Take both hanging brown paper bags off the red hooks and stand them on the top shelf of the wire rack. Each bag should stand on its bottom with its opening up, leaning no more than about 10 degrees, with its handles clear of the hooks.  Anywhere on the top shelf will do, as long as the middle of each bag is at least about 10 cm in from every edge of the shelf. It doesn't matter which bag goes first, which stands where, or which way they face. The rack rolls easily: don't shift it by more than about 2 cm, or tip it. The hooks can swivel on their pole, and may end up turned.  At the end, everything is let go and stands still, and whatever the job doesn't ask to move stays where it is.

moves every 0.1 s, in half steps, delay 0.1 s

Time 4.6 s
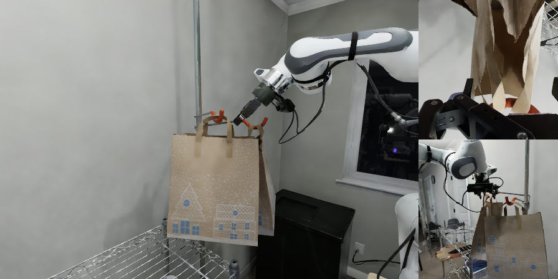C509 R523519433431572510484498401088e651492341

R482522502
R482522502
R482522502
R486518502
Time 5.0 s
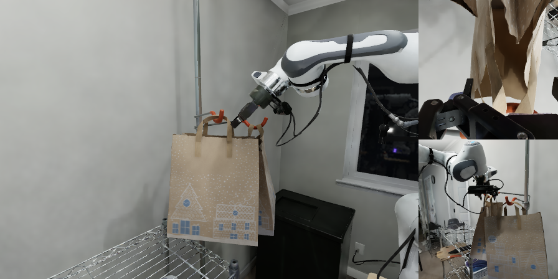C509 R521521433431572510484498401088e650491342

R490514501504502502460
R494510501506502503460
R496508500506502503460
R498508500504502502460
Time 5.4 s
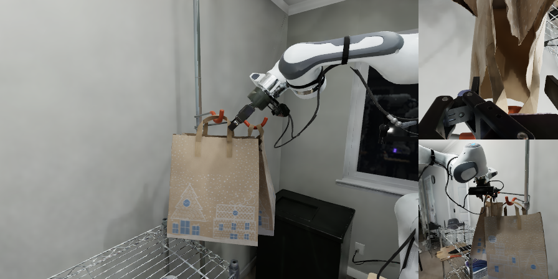C509 R520522433431572510484499401070e649491343

R498508498504502502460
R499506496504502502460
R501504494502500502460
R503502494502500500467
